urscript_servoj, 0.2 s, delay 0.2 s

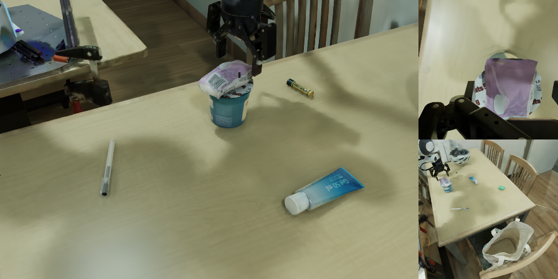R joints 37 27 9 -122 -7 148 129, 397 412 114, 0 -1 -100, 97 23 -1, 88. Camera 956 9 520, -65 39 -66, 52 86 0
servoj([0.6486, 0.4686, 0.1519, -2.1248, -0.1253, 2.5792, 2.2487])
rq_move(0)

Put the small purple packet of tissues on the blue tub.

servoj([0.6321, 0.2756, 0.1593, -2.1571, -0.0604, 2.4267, 2.1782])
